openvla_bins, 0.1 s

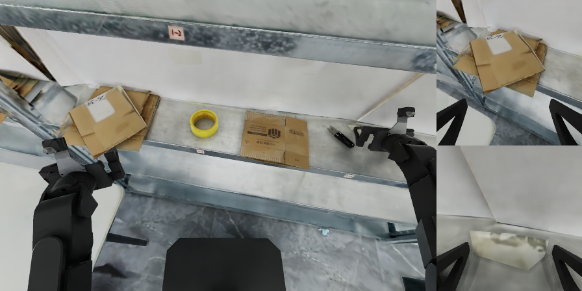R 514 -50 649, 7 -45 89, 100 7 -4, 99. L -307 27 477, -23 -52 82, 96 -23 13, 99. Base. Camera 565, 0 -49 -87

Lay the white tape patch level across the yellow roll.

128 128 128 129 128 127 254 128 128 128 128 128 128 253 128 128 128
